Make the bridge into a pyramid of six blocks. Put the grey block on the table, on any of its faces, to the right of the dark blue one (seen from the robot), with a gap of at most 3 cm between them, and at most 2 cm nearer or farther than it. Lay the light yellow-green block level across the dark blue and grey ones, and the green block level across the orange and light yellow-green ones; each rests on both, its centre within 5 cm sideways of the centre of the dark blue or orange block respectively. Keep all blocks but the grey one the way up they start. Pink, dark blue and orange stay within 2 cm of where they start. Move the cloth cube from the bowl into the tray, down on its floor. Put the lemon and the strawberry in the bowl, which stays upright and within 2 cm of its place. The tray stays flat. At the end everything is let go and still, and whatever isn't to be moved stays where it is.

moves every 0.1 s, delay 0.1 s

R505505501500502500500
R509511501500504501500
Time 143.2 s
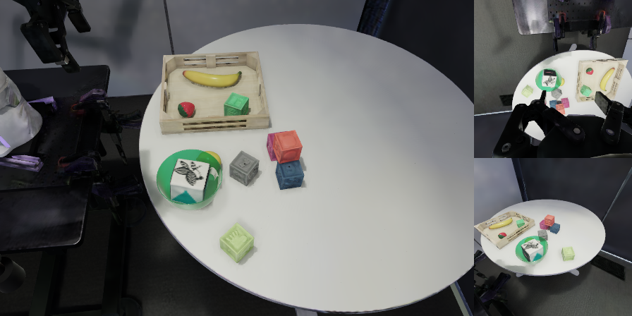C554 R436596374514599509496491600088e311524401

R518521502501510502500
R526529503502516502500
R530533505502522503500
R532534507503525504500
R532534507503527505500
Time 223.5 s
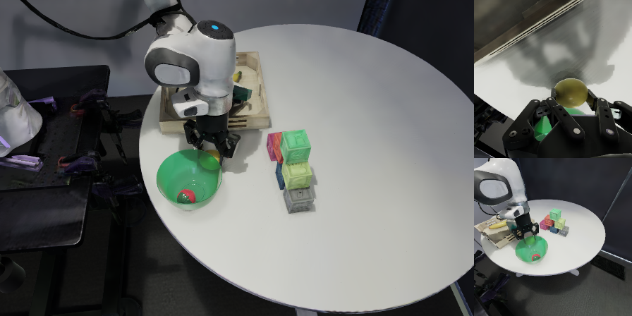C554 R483689389494599485592499461058e413535415

R500443517508501498490
R496437513511501497490
R491436510512501497490
R483439501513501497490
R477443493514500497490
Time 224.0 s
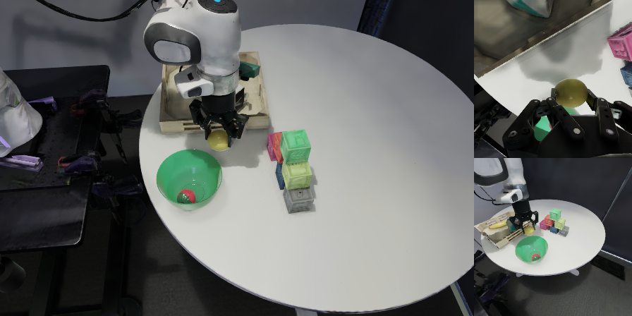C554 R488672393500600495592498460058e405527411

R471452483514500497490
R467460475514500496490
R465473470513500496490
R464483469513499496490
R467500475513499496490
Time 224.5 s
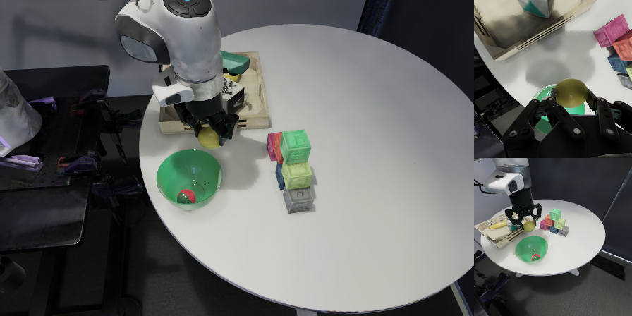C554 R482661380506599510591498459058e396520402

R472513480513499496490
R478526489513499497490
R484536495513499497490
R489540500511499498490
R494538502510499498490
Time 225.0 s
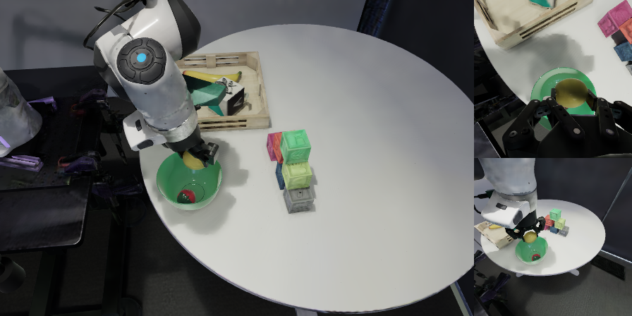C554 R474671373513596526591499459058e398522397

R499532502508499498490
R502519503506499499490
R503514503504499499490
R503510504
R502508505
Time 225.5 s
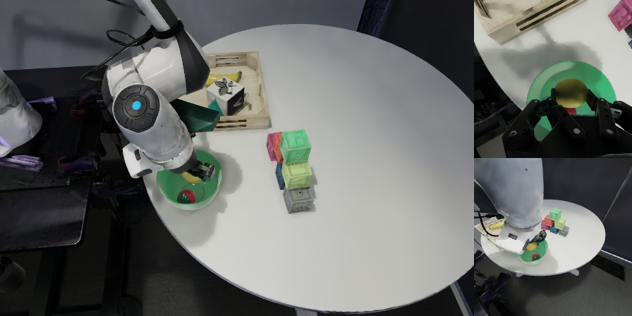C554 R474681373514594531592500460058e406528393

R500508504
R500507502
R500507501
R500507500
R500507500
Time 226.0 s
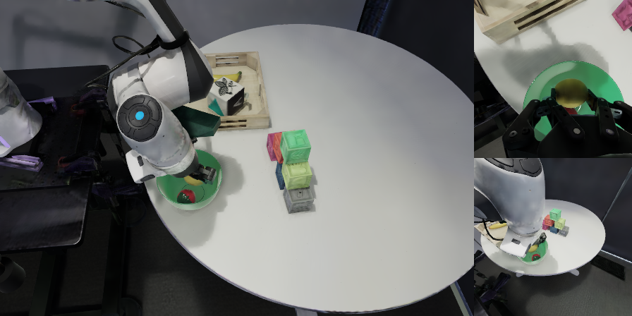C554 R474685373514593533592500460058e409530392

R500504500
hold
hold
R500497500
R500497500
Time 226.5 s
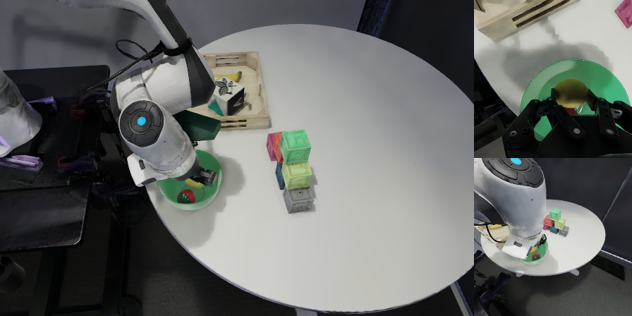C554 R474687373514593533592500460058e410532392

R499497501
R499497501
R499497501
R499497501
R499497501
R499497501
R499497501
R498498501
R498498501
R497499501
R497500501
R498500501
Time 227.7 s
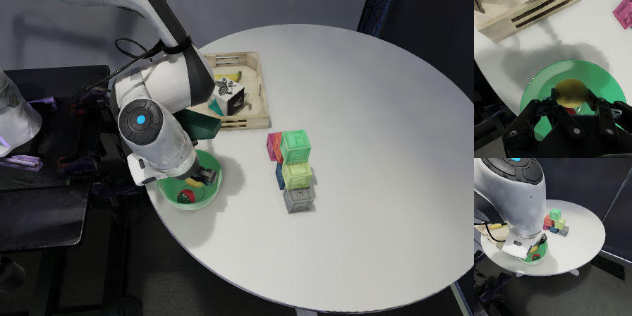C554 R474686373514593533592500460058e409531392

hold
hold
hold
hold
R500500500500500500514
R500499500500500500512
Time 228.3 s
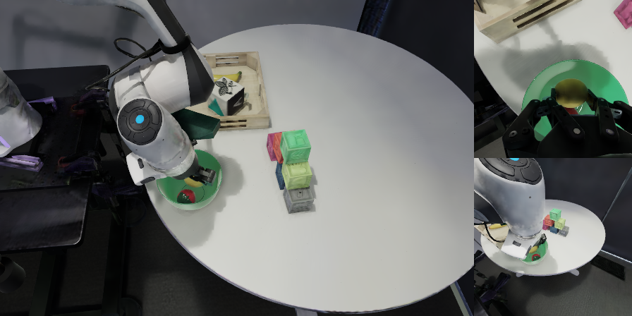C554 R474686373514593533592500460058e409531392

R500499500500500500512
R500499500500500500506
R500494497
R501489495
R498478491
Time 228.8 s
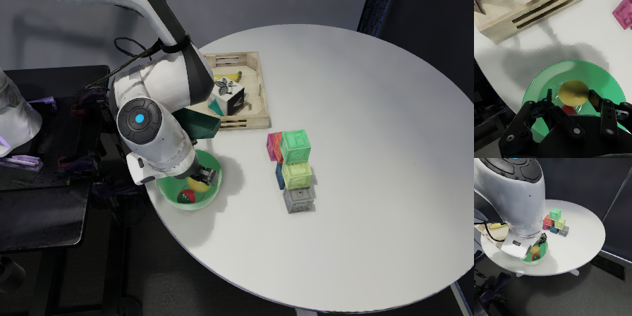C554 R474685373515593533591500459070e408530392

R494469488
R489462487497499503500
R486458488495499504500
R482457493491498506518
R480457497489498507518
